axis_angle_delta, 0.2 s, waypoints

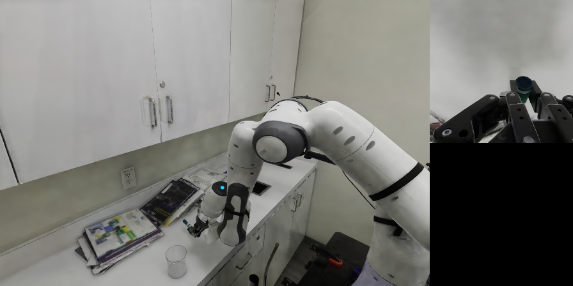R 634 108 62, 46 -3 -89, 9 100 1, 19. Camera 28 595 760, 67 -66 -33, -70 -71 0

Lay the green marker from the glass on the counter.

position: 0.0 0.0 -0.4; rotation: -0.63 0.66 0.42 0.7; gripper: 0.0
